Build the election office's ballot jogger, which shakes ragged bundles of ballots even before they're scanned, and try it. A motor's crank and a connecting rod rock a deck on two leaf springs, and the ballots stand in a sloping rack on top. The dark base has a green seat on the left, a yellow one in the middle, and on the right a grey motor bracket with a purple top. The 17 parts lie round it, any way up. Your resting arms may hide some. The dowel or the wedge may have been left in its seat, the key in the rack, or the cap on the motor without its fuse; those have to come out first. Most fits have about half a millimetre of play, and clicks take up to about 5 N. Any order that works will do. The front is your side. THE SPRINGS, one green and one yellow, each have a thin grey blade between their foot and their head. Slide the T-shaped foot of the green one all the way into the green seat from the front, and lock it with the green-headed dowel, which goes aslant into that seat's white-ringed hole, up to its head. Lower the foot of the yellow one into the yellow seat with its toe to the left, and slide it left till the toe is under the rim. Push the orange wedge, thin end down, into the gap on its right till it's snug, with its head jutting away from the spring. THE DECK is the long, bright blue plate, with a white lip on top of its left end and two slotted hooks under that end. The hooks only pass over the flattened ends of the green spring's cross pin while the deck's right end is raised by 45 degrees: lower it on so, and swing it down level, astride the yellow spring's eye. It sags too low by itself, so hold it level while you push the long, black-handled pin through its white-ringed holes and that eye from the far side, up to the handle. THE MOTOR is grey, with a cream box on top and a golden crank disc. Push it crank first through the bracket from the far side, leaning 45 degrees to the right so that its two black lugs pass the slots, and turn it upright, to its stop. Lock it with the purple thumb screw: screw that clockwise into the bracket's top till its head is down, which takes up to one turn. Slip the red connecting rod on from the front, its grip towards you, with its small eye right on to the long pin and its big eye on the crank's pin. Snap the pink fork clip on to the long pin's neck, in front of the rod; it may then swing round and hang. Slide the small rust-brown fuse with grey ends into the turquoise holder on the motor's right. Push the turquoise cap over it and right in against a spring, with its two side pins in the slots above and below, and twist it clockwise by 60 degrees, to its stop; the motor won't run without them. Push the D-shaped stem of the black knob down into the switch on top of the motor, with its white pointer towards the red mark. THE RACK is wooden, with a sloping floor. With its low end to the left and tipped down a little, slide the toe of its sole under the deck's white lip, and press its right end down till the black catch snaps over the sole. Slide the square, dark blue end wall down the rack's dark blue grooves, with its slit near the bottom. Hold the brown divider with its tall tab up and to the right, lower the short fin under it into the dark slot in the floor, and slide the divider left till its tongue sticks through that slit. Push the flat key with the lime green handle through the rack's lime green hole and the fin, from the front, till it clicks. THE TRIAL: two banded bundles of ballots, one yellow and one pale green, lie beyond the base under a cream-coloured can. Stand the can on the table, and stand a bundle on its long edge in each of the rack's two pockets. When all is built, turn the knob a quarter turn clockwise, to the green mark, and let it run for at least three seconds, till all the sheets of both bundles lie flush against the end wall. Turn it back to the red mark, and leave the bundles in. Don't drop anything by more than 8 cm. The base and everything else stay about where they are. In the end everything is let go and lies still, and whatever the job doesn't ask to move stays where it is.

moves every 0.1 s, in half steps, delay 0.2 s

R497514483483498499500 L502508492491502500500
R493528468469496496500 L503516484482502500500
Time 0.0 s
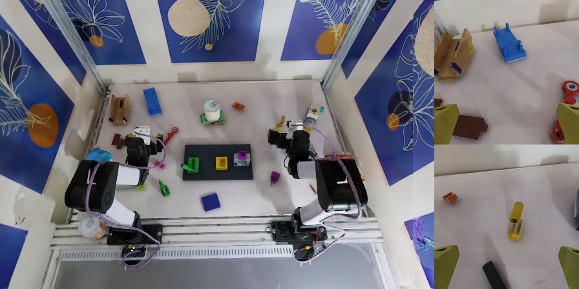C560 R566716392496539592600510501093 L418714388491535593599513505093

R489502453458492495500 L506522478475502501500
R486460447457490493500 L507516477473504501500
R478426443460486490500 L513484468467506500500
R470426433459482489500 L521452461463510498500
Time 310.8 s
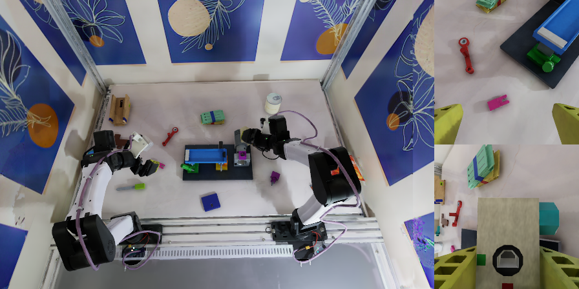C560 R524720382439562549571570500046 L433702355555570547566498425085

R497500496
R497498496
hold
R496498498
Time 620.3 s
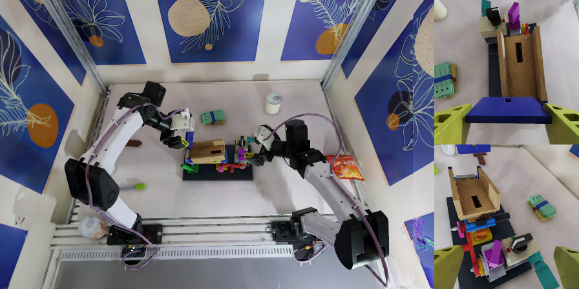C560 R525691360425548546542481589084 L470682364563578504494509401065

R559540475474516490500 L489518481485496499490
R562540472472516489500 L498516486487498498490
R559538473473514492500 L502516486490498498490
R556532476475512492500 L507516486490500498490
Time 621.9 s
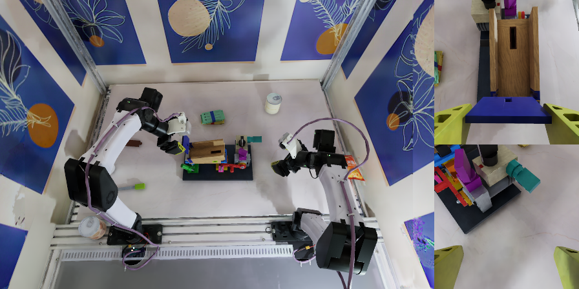C560 R553704353447570548566498575084 L467688361561579500498502400065

R498488508 L502500492
R495486506 L502498496
R495486506 L500500496
R495486506
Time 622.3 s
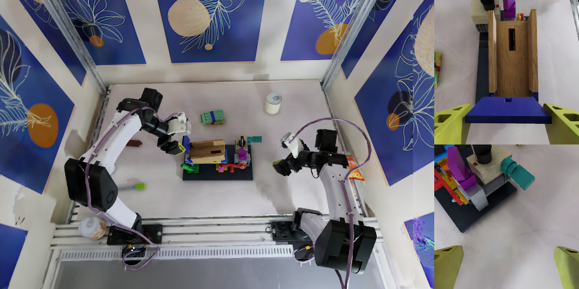C560 R555704354448570549567498574084 L467688361562578500498501400065

R495486506
R494488504
R494492499
R495496497
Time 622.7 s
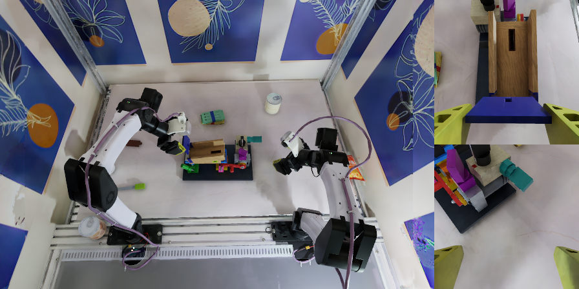C560 R555703354448570549567498574084 L467688361562578500498501400065

R494498499
hold
hold
hold
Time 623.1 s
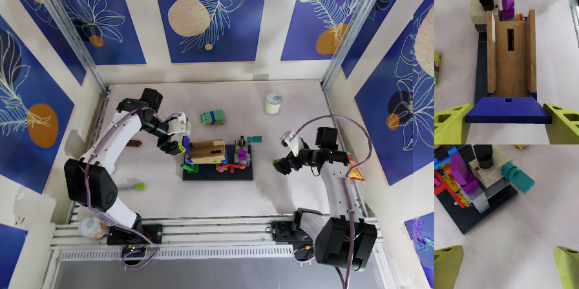C560 R554703354447570548566500575084 L467688360562578499498500400065

hold
L500502500498498504490
L499504497496498505490
L497506496495496506490
L495508497494494508490
L496508500497496507490
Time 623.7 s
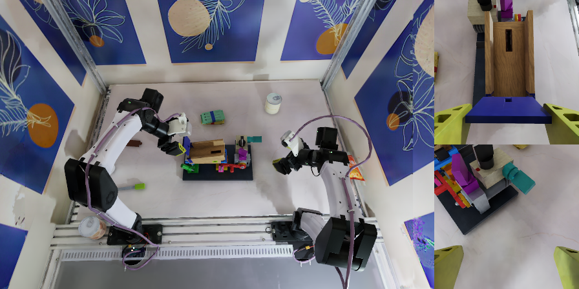C560 R554703354446570547566500575084 L467688360562578498498499400065

L497508501498496508490
L496506505499496506490
L496506505499496506490
L493506506499496506490
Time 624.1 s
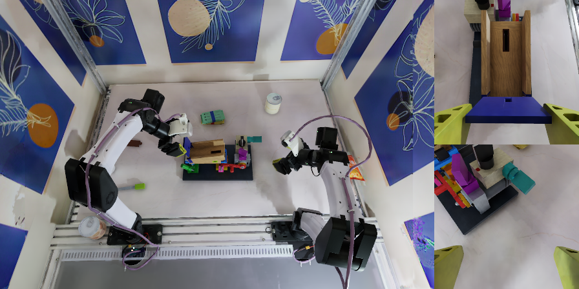C560 R554703354446570547566500575084 L468688359561579497499497400065

L492506507501498507490
L493506506502498505490
L495506506
L495504506
